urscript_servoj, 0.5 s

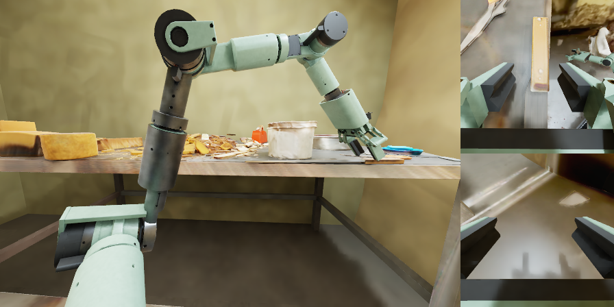R joints 109 -88 -67 -82 13 52 -8, 743 -420 -653, 77 1 -64, -1 -100 -3, 75. L joints -80 92 -110 63 -12 65 9, 667 69 29, 44 -41 -80, -69 -73 -1, 51. Torso joints 0. Base. Head 46 10. Camera 72 29 97, 69 70 -15, 71 -70 0
servoj([1.8994, -1.5378, -1.1723, -1.4232, 0.2299, 0.9002, -0.1349]) # right
rq_move(0) # right
servoj([-1.4014, 1.5977, -1.9183, 1.0959, -0.2103, 1.1300, 0.1486]) # left
rq_move(84) # left
set_torso([0.000])
set_base([0.000, 0.000, 0.0000])
set_head([0.8032, 0.1752])

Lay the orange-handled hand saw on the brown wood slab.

servoj([-1.4051, 1.5924, -1.9227, 1.1379, -0.2169, 1.0945, 0.1633]) # left
rq_move(119) # left
set_head([0.8018, 0.1739])
